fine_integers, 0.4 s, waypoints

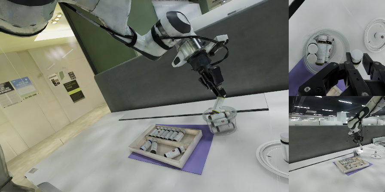R 682 -244 159, -22 -32 -92, -72 -58 38, 22. Camera 160 -340 374, 75 61 -24, 51 -78 -38
68209,-24375,15872,24886,-11490,-971,2166

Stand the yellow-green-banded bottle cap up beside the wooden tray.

68382,-18363,16600,24658,-11750,517,0
